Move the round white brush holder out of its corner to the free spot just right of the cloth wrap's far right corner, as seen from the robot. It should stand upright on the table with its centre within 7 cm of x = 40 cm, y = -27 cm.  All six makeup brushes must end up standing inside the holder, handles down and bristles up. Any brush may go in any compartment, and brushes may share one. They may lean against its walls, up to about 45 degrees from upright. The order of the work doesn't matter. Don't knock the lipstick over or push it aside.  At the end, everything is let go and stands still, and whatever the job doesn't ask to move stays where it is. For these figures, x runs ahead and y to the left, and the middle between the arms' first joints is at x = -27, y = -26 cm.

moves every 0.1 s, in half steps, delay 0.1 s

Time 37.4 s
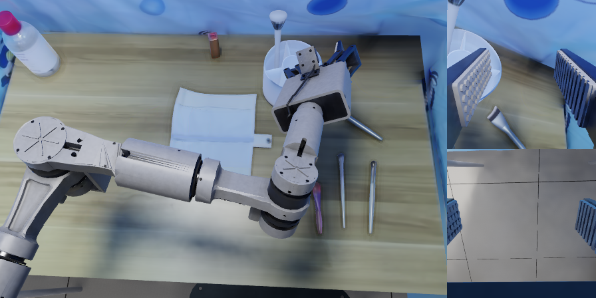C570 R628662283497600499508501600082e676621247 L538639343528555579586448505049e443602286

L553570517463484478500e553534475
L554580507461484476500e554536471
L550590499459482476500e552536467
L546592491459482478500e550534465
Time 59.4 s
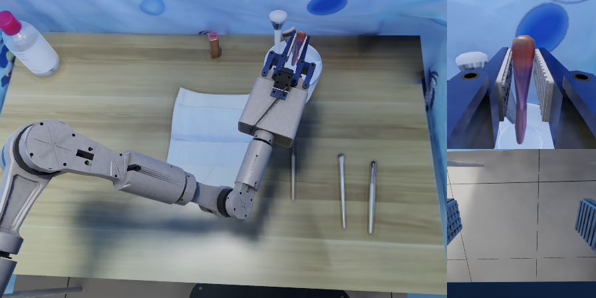C570 R628662283497600499508501600082e676621247 L528646355536503593593500464017e440601287

L500528502496500502490
L500530502496500502490
L500526502496500500490
L500524502496500500490
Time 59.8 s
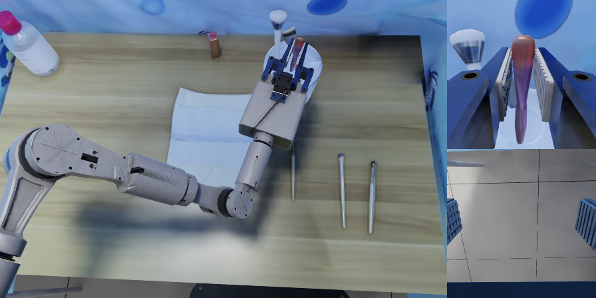C570 R628662283497600499508501600082e676621247 L528652356536506593593500464017e440604286

L500528502496500502490
L502528502496500502490
L500526502496500502490
L500520500
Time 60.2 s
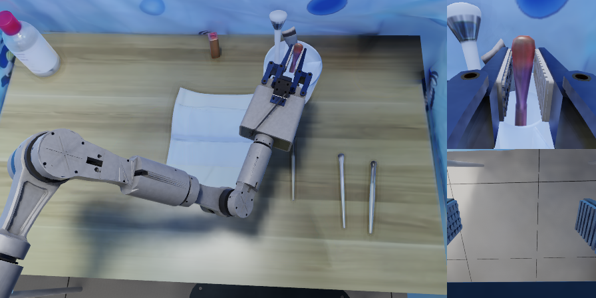C570 R628662283497600499508501600082e676621247 L529657356536509593593500464017e441605285

L500516500498500500490
L500510500498500500521
L500502500498500500521
L500500500500500500519
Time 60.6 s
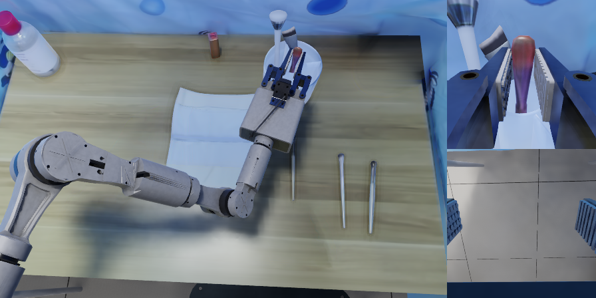C570 R628662283497600499508501600082e676621247 L529660356536511593593500464024e441606285

L500500500500500500506
hold
hold
hold
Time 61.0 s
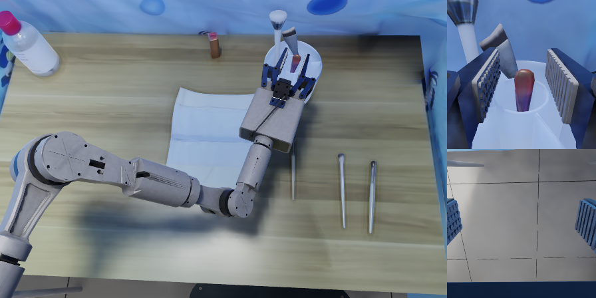C570 R628662283497600499508501600082e676621247 L529660356536511593593500464036e440606285

L493490484
L486478467
L485464445490500503515
L484454429480502505515
L496458438472502508511
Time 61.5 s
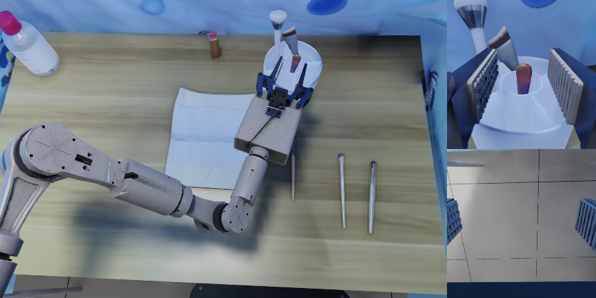C570 R628662283497600499508501600082e676621247 L525656347535517592593500464043e438601287

L507464448466502508500
L514468461464504508500
L515476475464504508500
L510482491482502503500
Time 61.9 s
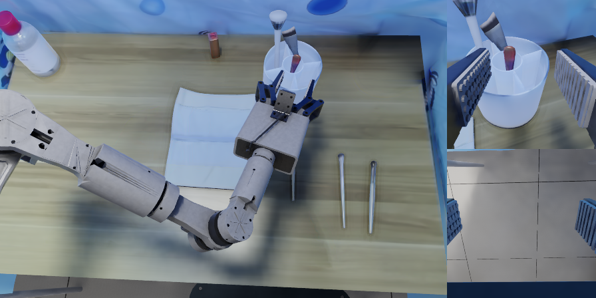C570 R628662283497600499508501600082e676621247 L526650336535543583593498463049e434587290

L504488500
hold
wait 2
L502504502498500502500e504500500
L512510505496498504500e518504497
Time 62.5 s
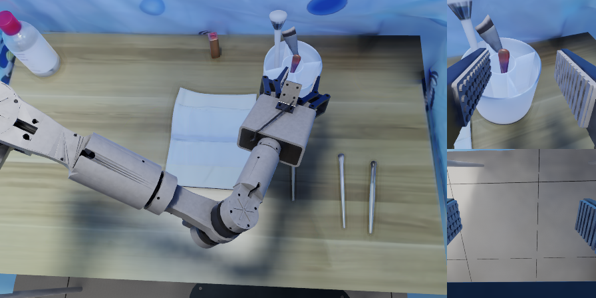C570 R628662283497600499508501600082e676621247 L527648336535547581593496463049e435583290

L525516511494494508500e536510494
L537524508489494511500e551514489
L550534499483494511500e561518484
L559540489479494513500e571522480
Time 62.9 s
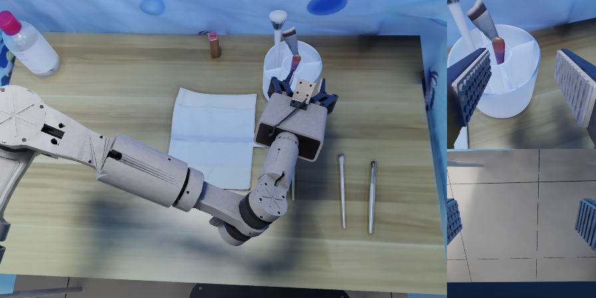C570 R628662283497600499508501600082e676621247 L534654338526557578594502467049e444586287

L567548472475496511500e579524473
L573554454469500510500e578524467
L578560435462502508500e580526461
L578558423462500504500e578526457
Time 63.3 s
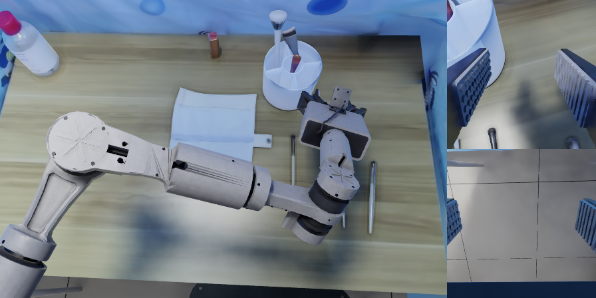C570 R628662283497600499508501600082e676621247 L548666329519576563595502468049e460591281

L579560405458504502500e575526454
L576552397460506500500e565524454
L566544400464506498500e556522457
L557536411470506496500e544518463
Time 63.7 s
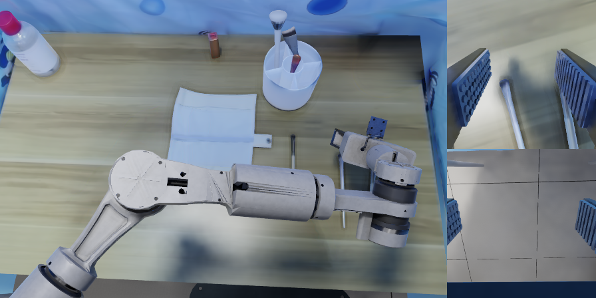C570 R628662283497600499508501600082e676621247 L562677311520589540594495465049e473595273

L542524433478504497500e532512472
L524512461486502499500e521508481
L509502487e508510492
Le500518496
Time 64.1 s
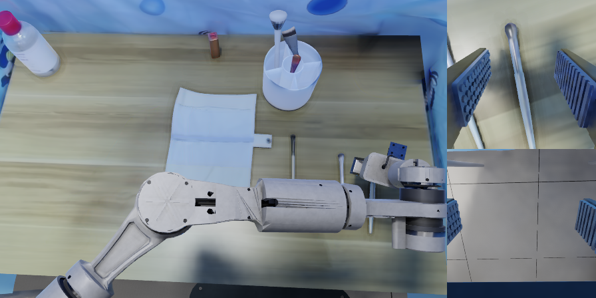C570 R628662283497600499508501600082e676621247 L570681298523594525592487464049e479596268

Le498520496
Le498520496
Le498520498
L500506502500500500479
L500514504500500500479
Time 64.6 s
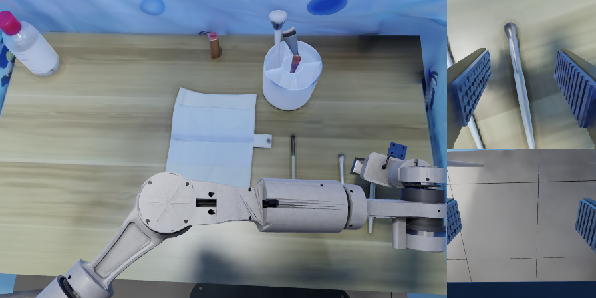C570 R628662283497600499508501600082e676621247 L570682298523594525592487464046e479595268

L498518504502500500486
L498518506
L498520504
L498520504500498500500e510482493
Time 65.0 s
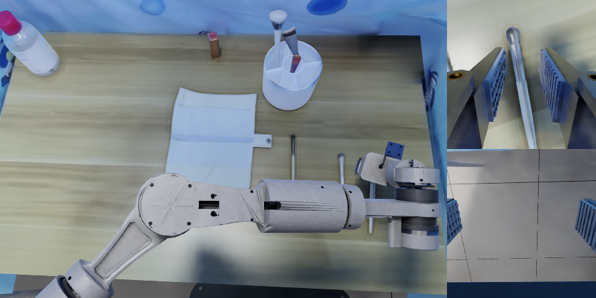C570 R628662283497600499508501600082e676621247 L570685300523594526593487464026e480595268

L498520504e512478493
L496518504
L498512502
L500512500e512480493
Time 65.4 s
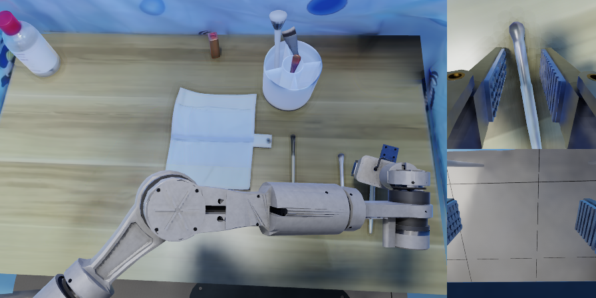C570 R628662283497600499508501600082e676621247 L570689301523594527593487465026e481592267

L500506502500500500474e512476493
L496498506502500502474
L498500502500500502484
L500500500500500500493
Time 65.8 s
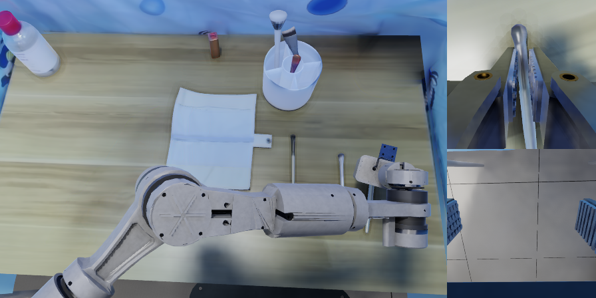C570 R628662283497600499508501600082e676621247 L570690301523594526593487465008e483590266

L502500500500500500493
L500500500500500500493
L494468508
L493436512
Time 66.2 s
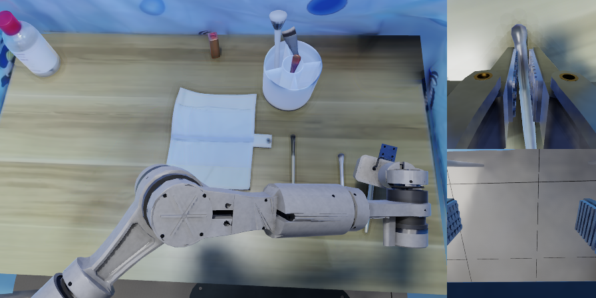C570 R628662283497600499508501600082e676621247 L569689300522594526593488465008e481586268

L489420525514504493493
L482416539529506486493
L472420542533508486493
L465420556533506486493
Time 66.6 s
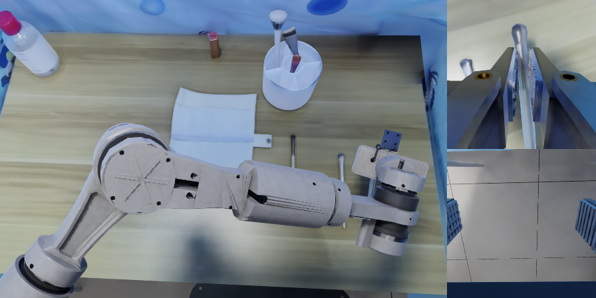C570 R628662283497600499508501600082e676621247 L566671308531586541591486460008e473573274

L463422560533506486493
L461428560533506486493
L458434565533506486493
L456440567531506486493
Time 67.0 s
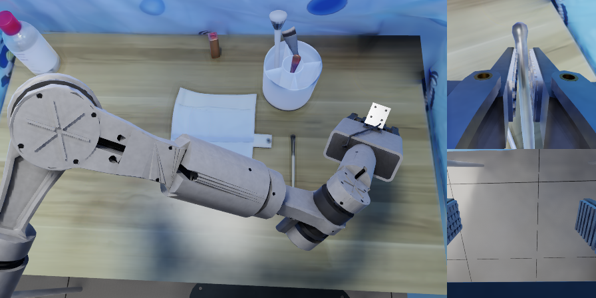C570 R628662283497600499508501600082e676621247 L560653321543568560587487452008e459564280

L454452567531506486493
L454456567531506486493
L454462563529504486493
L456462563531504486493
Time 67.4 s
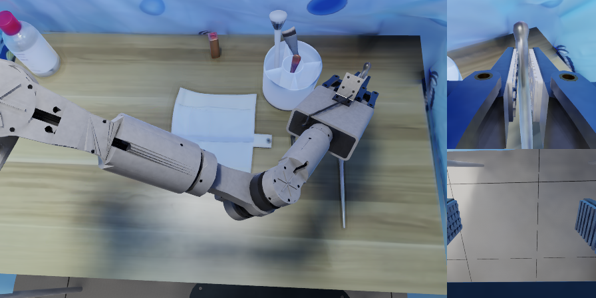C570 R628662283497600499508501600082e676621247 L552643334552548570583490445008e445568286

L459468558531506486493
L461472554529506486493
L463476550531504486493
L467478546531504486493
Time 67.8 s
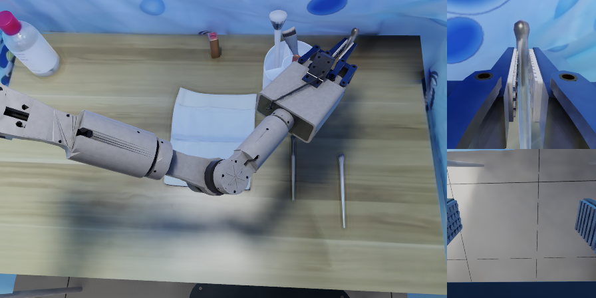C570 R628662283497600499508501600082e676621247 L545634345560523576579495439008e432579290

L478488527531506488493
L483498519531504488493
L491502511531504486493
L494506506531506486493
